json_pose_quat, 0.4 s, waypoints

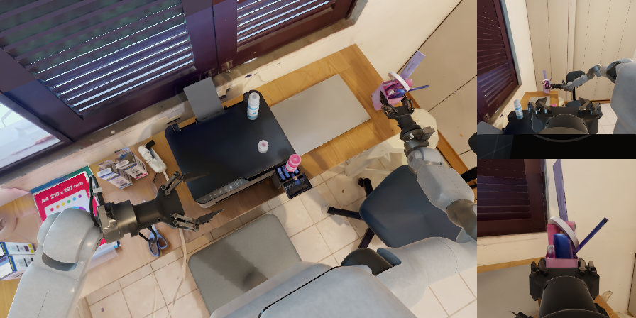R 435 -793 117, 96 -26 -12, -27 -96 -3, 67. L 320 -5 487, -9 -95 -31, -100 9 0, 89. Camera 180 6 1140, 27 -14 -95, -47 -88 0
{"right": {"position": [0.435, -0.793, 0.117], "rotation": [0.077, 0.741, -0.111, 0.658], "gripper": 0.067}, "left": {"position": [0.320, -0.005, 0.487], "rotation": [0.435, 0.545, -0.597, 0.397], "gripper": 0.089}}

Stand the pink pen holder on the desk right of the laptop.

{"right": {"position": [0.428, -0.808, 0.094], "rotation": [0.101, 0.746, -0.115, 0.648], "gripper": 0.026}, "left": {"rotation": [0.435, 0.546, -0.596, 0.397]}}
